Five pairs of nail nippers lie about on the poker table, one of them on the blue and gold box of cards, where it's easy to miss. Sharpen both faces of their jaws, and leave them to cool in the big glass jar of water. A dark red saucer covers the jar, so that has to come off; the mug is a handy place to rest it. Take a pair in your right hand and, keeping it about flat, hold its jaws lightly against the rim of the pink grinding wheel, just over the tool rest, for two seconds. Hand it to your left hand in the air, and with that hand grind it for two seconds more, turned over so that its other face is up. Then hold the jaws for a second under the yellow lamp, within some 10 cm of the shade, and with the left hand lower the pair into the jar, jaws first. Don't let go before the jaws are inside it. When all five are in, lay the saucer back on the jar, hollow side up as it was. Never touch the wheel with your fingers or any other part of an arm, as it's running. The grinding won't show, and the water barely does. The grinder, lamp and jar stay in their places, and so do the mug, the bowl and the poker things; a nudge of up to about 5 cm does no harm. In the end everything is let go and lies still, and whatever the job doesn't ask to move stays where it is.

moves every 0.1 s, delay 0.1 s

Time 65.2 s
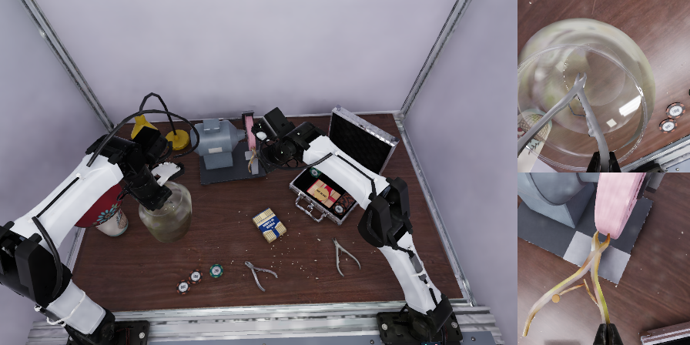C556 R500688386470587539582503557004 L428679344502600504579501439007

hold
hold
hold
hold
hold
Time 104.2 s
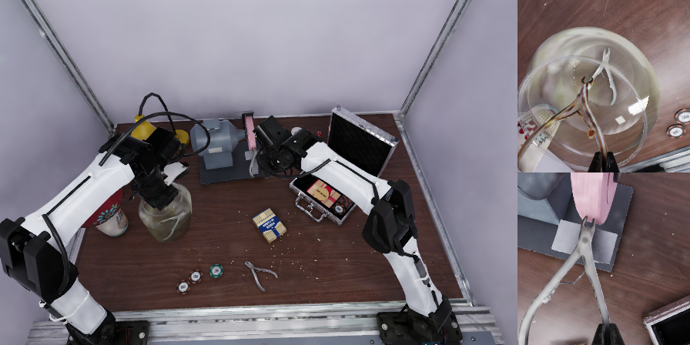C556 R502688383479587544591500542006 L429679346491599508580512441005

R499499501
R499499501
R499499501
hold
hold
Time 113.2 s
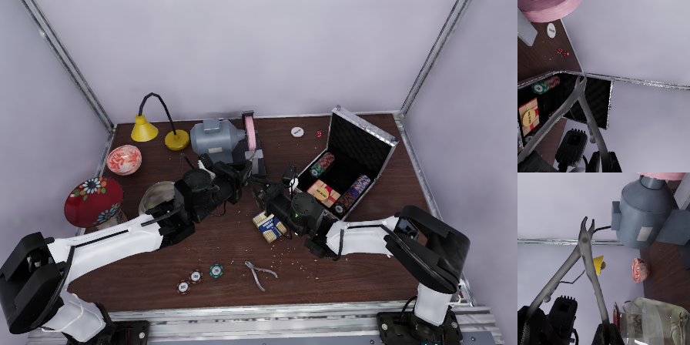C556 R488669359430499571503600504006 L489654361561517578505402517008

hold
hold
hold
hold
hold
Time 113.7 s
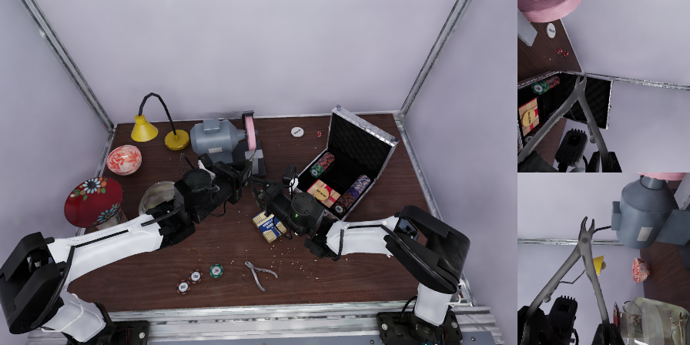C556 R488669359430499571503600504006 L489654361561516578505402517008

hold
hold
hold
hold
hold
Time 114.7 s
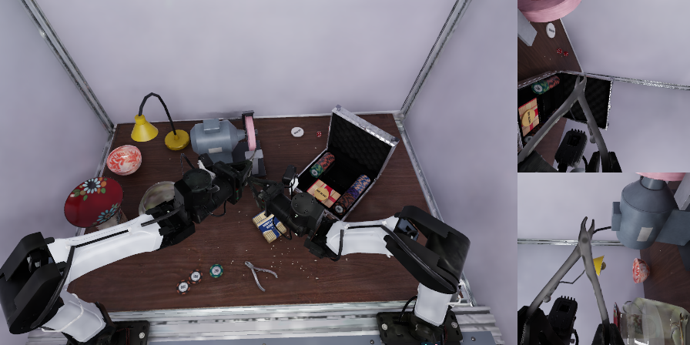C556 R488669359430499571503600504008 L489654361561516578505402517008

R500500500500500500525
R503500503 L499502500
R504500505 L499503500
R503500505 L499503500
R503500504 L499503500
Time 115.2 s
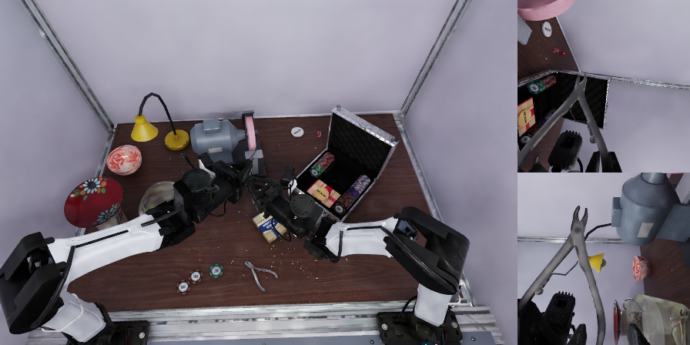C556 R487669357429499571503600504034 L490653361561515578504401515008

R503500503 L499504500
R502499502 L499503500
R504499500 L499503500
R506498497 L499503500
R514499487 L499502500
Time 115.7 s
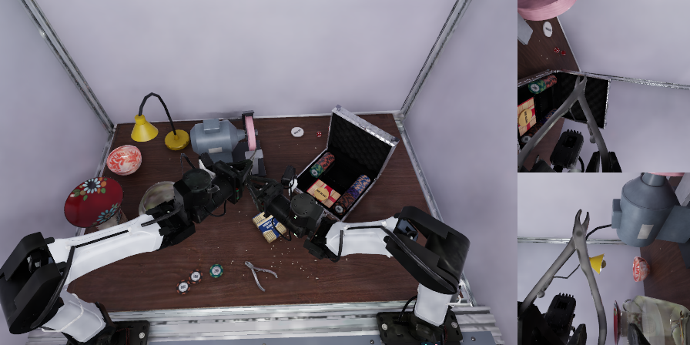C556 R488669358430499571503600504034 L490654361561515578504401516008

R523501478
R532507468499500498500 L499501501
R535509464499499496500 L499501501500499501493
R543515457499495486500 L498504498501499506493
R551521453498492477500 L498507495503499512493
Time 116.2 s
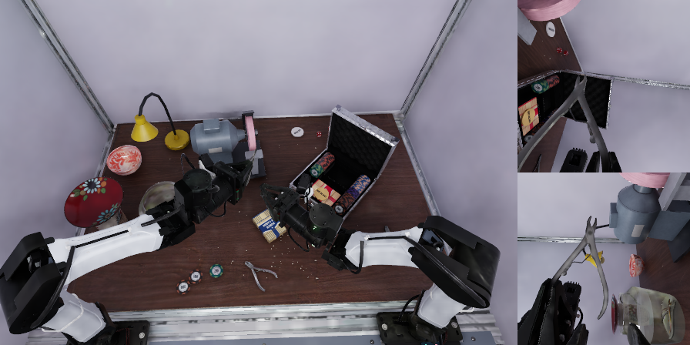C556 R499669349429501571504600503034 L489654361561517577506402517008

R565525454498487464500 L500515491506499525493
R574532456498483454500 L502521488510499535493
R580541463498481449500 L505530489514500546493
R580555462496479445500 L504539493516499554493
R578569463494478442500 L504549501516499559493
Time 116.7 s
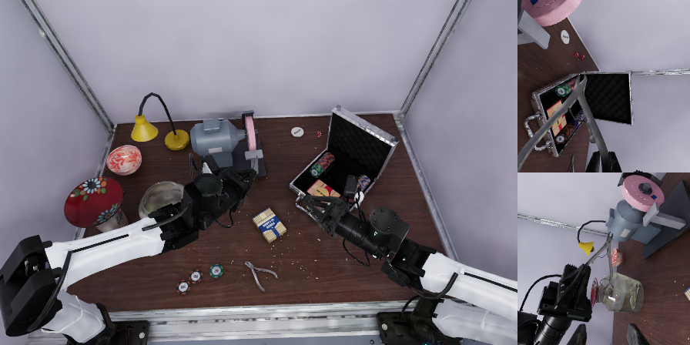C556 R527661337426515565531594514034 L492658356557527577533406509008

R576571464493477442500 L504559508516498563493
R575561467494476445500 L501563514515498565493
R574551468496475448500 L497561519516498565493
R573552471496474449500 L494551525516499563493
R572551472497474450500 L492544530516499562493
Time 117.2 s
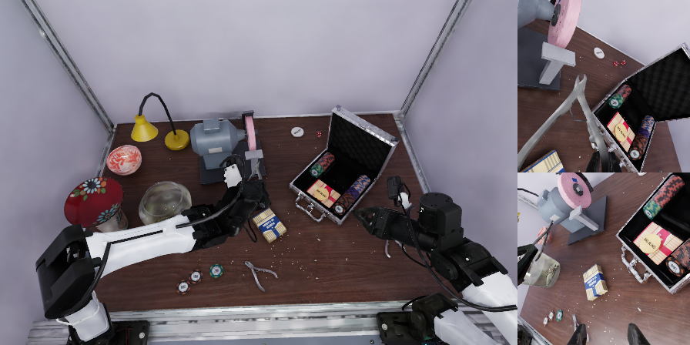C556 R561673334442554561578559521034 L497673358535544583583444494008

R570552476497474452500 L490535529513499553493
R568552481497475453500 L489529527511498546493
R562555485497478459500 L488523519507498533493
R559558488498481464500 L490518513505497522493
R543563487495486477500 L489515509503497515493
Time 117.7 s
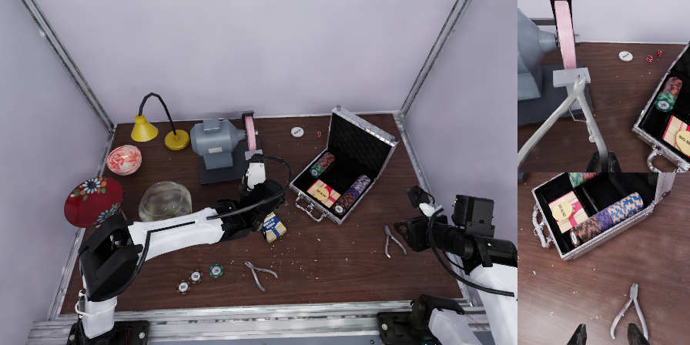C556 R590688331472577557594510533034 L499681366516545588599489487008

R530560489494491488500 L490514507502496511493
R513543492494493495500 L491514507502496509493
R503530493495495499500 L491514506501496508493
R497516495496495501500 L491515506501496508493
R496513495496497502500 L491515506501496508493
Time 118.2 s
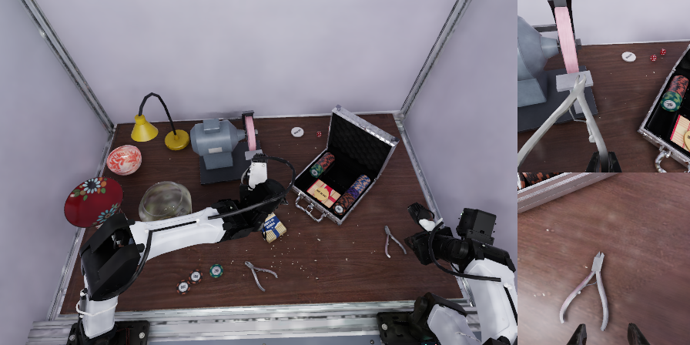C556 R601703329481583552592497538034 L498680367514545588599495487008

R495512494495497503500 L492515505500496507493
R494512493495497503500 L493510504500497505493
R494512492494498503500 L495503503
R493512492494498503500 L497497502
R494511492495498503500 L499496501
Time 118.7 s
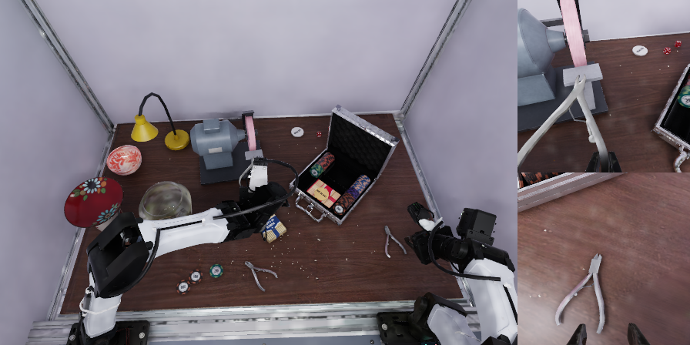C556 R601704329481583553592496539034 L496685368508545589599502490008

R495508493496499503500 L501497500
R496504495498499502500 L501498499
R497501497 L501498499
R497501498
R498501498
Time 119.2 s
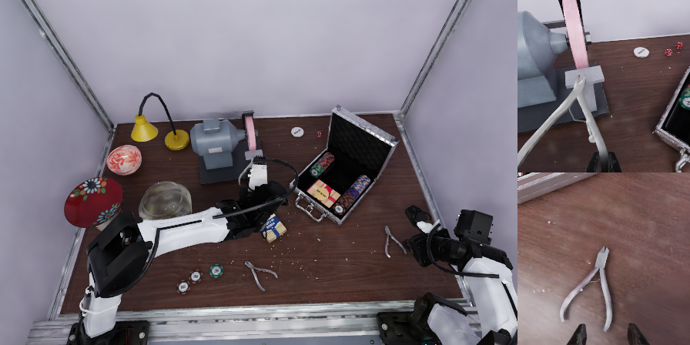C556 R600706328479584550591499540034 L496685368508545589600502491008

hold
hold
hold
hold
hold
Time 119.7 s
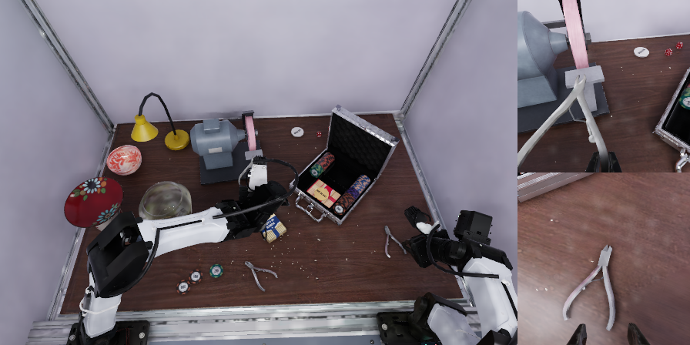C556 R600706327478584549591500541034 L496685368508545589600502491008

hold
hold
hold
hold
hold
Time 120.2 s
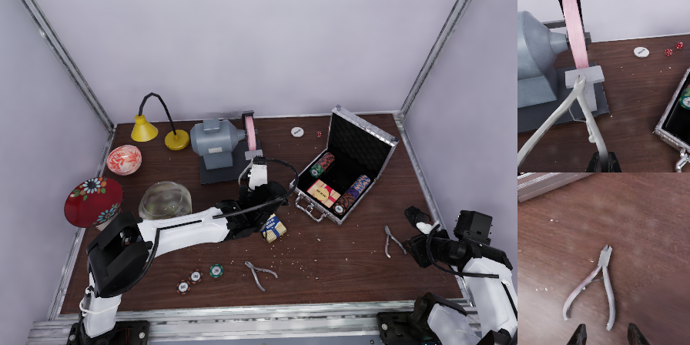C556 R600706327478584549591500541034 L496685368508545589600502491008

hold
hold
hold
hold
hold
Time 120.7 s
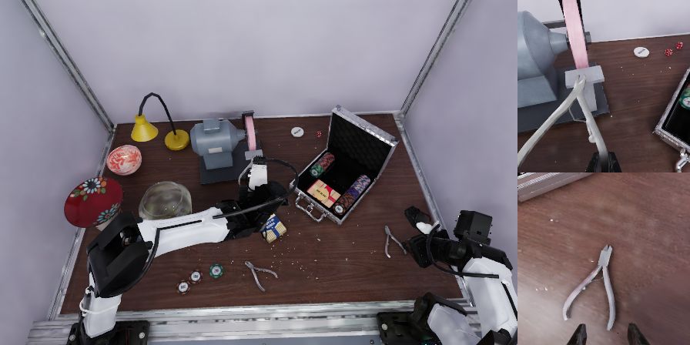C556 R600707327478584549591500541034 L496685368508545589600502491008

hold
hold
hold
hold
hold
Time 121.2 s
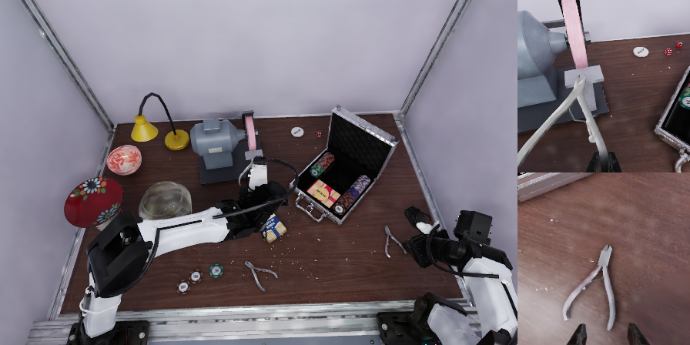C556 R600707327478584549591500541034 L496685368508545589600502490008

hold
hold
R502501503 L501499503
R503503506502500499500 L501500506499501500493
R505510509503500499500 L502500514
